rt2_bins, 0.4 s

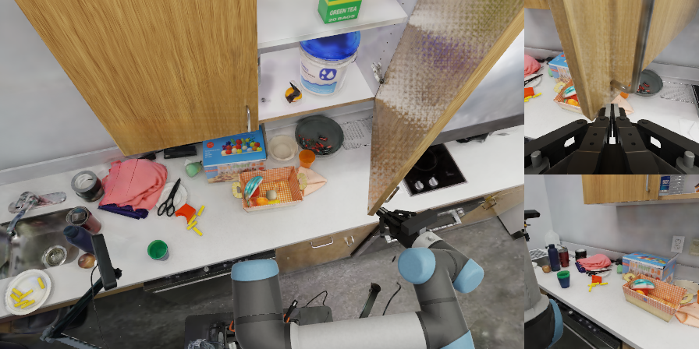R 268 -420 515, 83 18 -53, 21 -98 0, 1. Camera 6 17 1431, 46 -12 -88, -25 -97 0

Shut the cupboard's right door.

0 179 192 128 129 128 118 255
